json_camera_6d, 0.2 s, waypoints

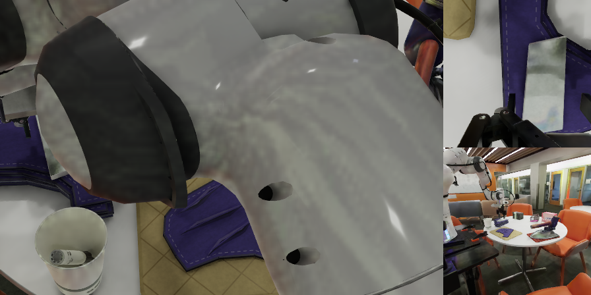R -240 -30 1008, -8 60 80, -96 18 -23, 76. Camera 871, 8 -61 -79
{"arm": {"position": [-0.240, -0.030, 1.008], "rotation": [0.281, 0.779, -0.560, -0.957, 0.181, -0.228], "gripper": 0.076}}

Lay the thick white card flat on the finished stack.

{"arm": {"position": [-0.226, -0.054, 0.958], "rotation": [0.282, 0.774, -0.567, -0.957, 0.183, -0.227], "gripper": 0.082}}
